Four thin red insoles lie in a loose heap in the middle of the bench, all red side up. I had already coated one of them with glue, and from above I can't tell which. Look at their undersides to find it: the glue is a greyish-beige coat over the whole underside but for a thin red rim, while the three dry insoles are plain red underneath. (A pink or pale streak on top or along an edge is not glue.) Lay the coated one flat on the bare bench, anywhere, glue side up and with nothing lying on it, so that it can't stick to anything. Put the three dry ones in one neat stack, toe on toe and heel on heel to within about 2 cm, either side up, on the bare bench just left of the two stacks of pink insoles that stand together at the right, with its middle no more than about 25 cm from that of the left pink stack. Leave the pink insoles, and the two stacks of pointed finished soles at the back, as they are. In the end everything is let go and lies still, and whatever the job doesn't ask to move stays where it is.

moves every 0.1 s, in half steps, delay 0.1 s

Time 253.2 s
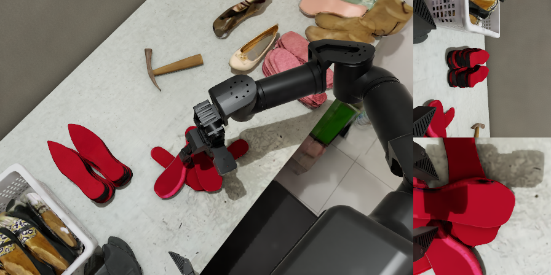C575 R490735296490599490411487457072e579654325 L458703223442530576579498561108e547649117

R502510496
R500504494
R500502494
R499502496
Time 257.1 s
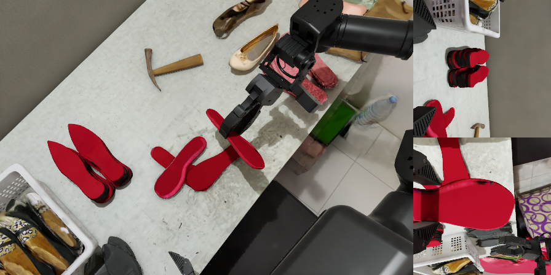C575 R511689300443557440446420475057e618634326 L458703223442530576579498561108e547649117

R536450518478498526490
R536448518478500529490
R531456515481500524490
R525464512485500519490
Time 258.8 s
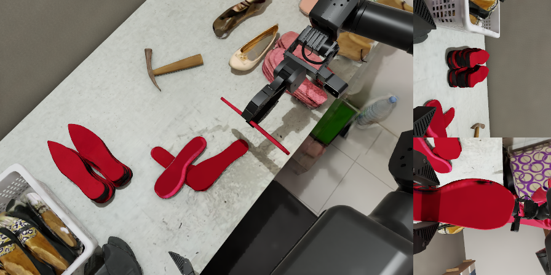C575 R521676304433526430469405493057e621633325 L458703223442530576579498561108e547649117

R514526520519500488490
R519536529526498484490
R523542536530498480490
R525542537532498478490
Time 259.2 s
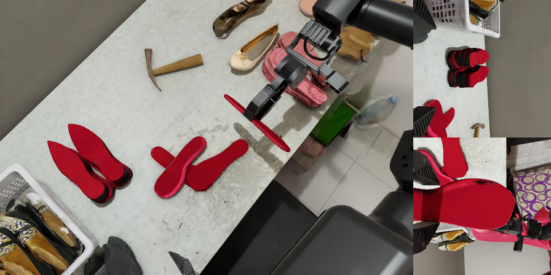C575 R524682308438543434461410479057e622631325 L458703223442530576579498561108e547649117

R524544540532496478490
R523544539532496478490
R523544536532496478490
R526544536532496478490
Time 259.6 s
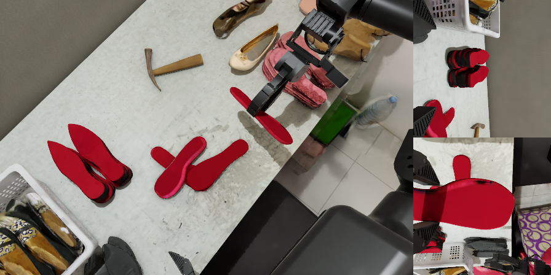C575 R529692316448566446448425458057e621629326 L458703223442530576579498561108e547649117

R525544537532494478490
R525546537530494477490
R522544534529494478490
R523544533530494477490
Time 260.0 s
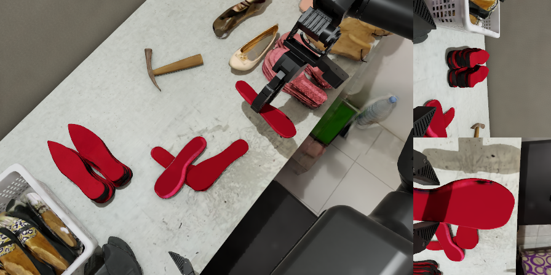C575 R535701325463585462439447441057e620629326 L458703223442530576579498561108e547649117

R522546534529492475490
R522546532527492477490
R522546532527494477490
R523548533529492475490
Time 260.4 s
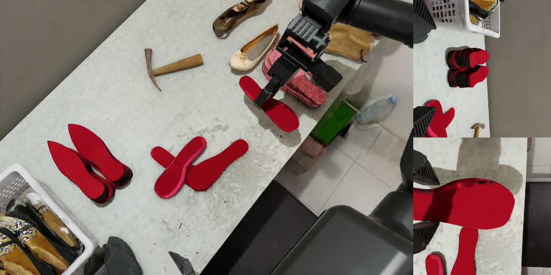C575 R540711333481596480435472429057e617630327 L458703223442530576579498561108e547649117

R516560523520494481490
R510568513513496488490
R511556506507498490490
R507552499
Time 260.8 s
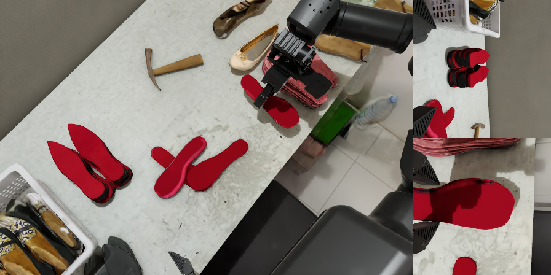C575 R542722338493600494435491424057e614634328 L458703223442530576579498561108e547649117

R504552499
R504548496
R504538499
R503532500
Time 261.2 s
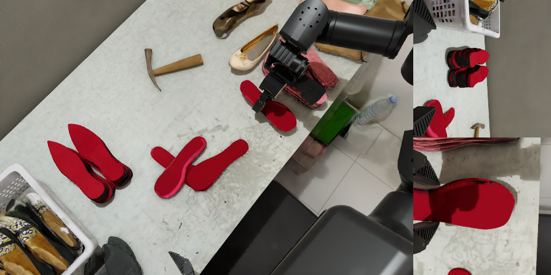C575 R543731338494600495436492424057e612637328 L458703223442530576579498561108e547649117

R503526500
R501516499
R501514499
R501516499
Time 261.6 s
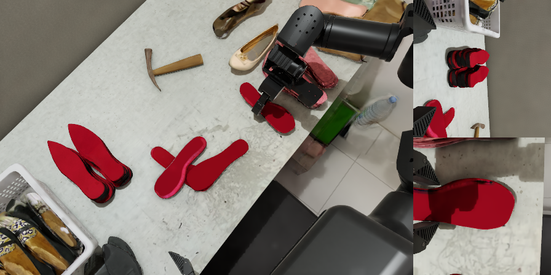C575 R543735338494600494435492424057e611639328 L458703223442530576579498561108e547649117

R503516500
R503516500
R503518500
R504514499
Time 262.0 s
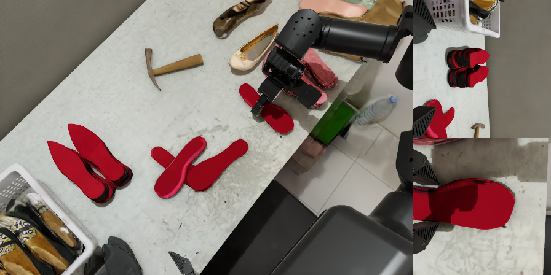C575 R543738338494600495435492424057e611640327 L458703223442530576579498561108e547649117

R504506499
R503504500
R503502500
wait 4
Re498472510
Re491444520
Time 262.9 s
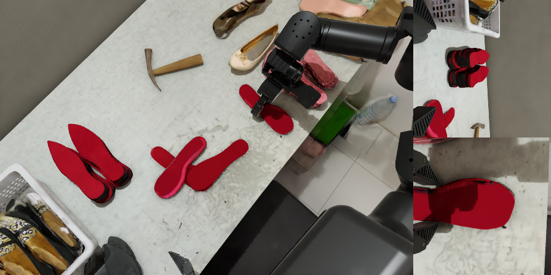C575 R543739337494600494435492424057e610639328 L458703223442530576579498561108e547649117

R503496506e485430522
R500496506e484436518
R494494506
R491494505500504506490
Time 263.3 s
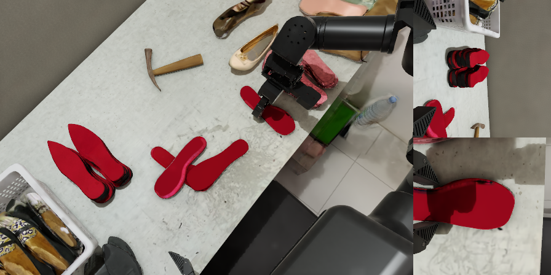C575 R544739337497600494436494423057e608632330 L458703223442530576579498561108e547649117

R489494505500504506490e498476504
R489494505500504506490e498476504
R491496505
R489494503500502506490
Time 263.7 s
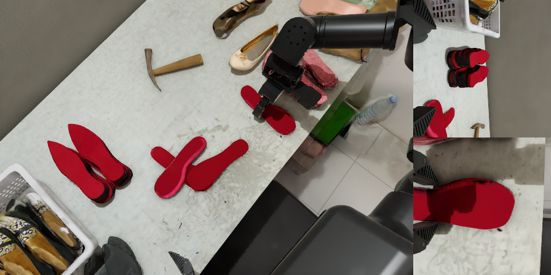C575 R544739337496600495436493423057e607629331 L458703223442530576579498561108e547649117

R494496503
R498498504
hold
hold
